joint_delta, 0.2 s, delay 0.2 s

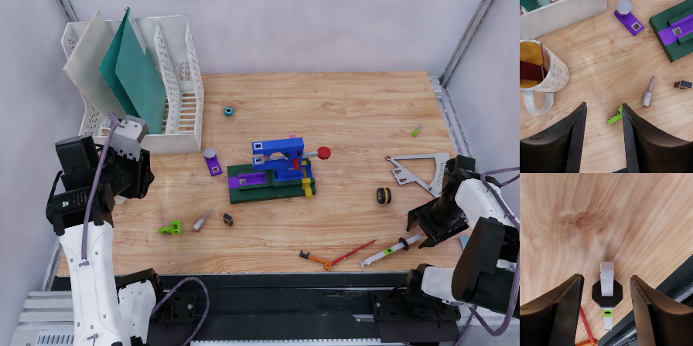R joints -20 72 37 -51 3 47, 163 -345 35, 5 -8 -100, -92 -39 -2, 43. L joints 16 44 56 -51 28 24, 229 303 242, 78 -25 -57, -33 -94 -4, 29. Camera -200 51 920, 53 0 -85, -1 -100 -1

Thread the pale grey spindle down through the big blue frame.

R500510484519505500501 L500500500500500500499
